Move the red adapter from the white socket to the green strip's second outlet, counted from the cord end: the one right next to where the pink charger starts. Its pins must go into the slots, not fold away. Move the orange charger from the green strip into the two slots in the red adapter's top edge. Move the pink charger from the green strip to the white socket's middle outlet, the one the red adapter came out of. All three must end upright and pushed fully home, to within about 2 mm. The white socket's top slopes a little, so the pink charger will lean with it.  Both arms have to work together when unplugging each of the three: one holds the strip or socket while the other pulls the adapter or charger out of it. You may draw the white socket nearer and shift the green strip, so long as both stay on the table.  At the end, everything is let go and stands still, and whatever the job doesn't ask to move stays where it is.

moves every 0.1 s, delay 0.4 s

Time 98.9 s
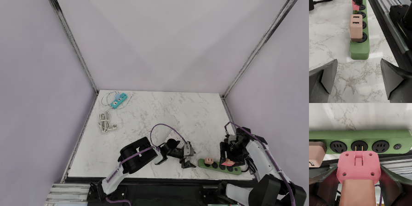C551 R612698297499600501598502478065 L570704304597512481481499402077

hold
R500503500
R500505501
R500509501
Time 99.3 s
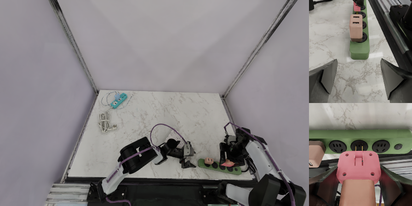C551 R612699296498600501598502479065 L570704304597512481481499402077

R500511501
R500508501
R500504502
R501501502
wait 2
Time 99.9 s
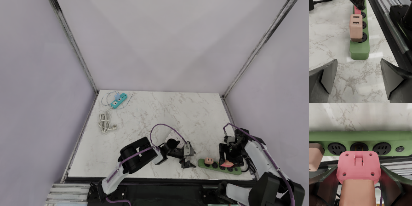C551 R612701296498600500598502479065 L570704304597512481481499402077

hold
R500506499
R499511498499500500490
R498514495497500501490
